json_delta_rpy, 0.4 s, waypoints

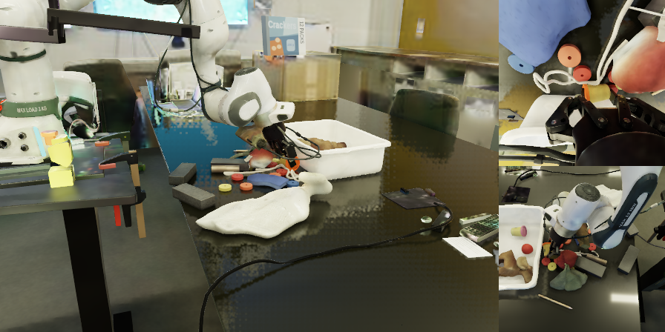R 716 48 27, 45 12 -89, -16 99 5, 59. Camera 195 -1127 463, 30 90 -33, 95 -31 0

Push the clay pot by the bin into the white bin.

{"arm": {"position": {"x": -26.5, "y": -7.3, "z": 44.4}, "rotation": {"roll": 1.6, "pitch": -0.9, "yaw": -0.8}, "grip": 0.22}}
